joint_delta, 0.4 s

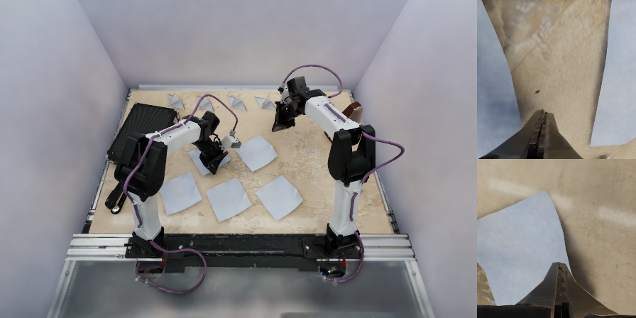R joints 14 122 103 -43 -17 15, 457 -128 89, 33 39 -86, 13 -92 -37, 0. L joints -25 113 79 -53 23 34, 289 116 32, -14 -38 -92, -84 -45 31, 0. Camera -106 21 856, 48 0 -88, 0 -100 0

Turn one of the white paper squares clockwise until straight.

L503512470535505506500
